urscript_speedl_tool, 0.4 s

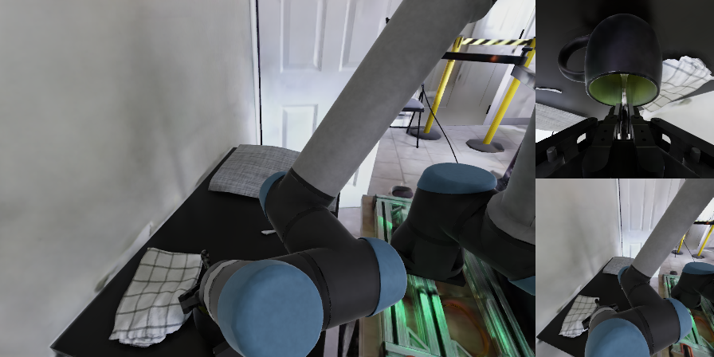R -105 400 292, -37 70 61, -86 1 -52, 8. Camera 533, -1 54 84, 100 3 0

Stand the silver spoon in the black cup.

speedl(in_tool([0.008, 0.000, 0.005, 0.00, 0.00, 0.00]), a=5)
rq_move(254)
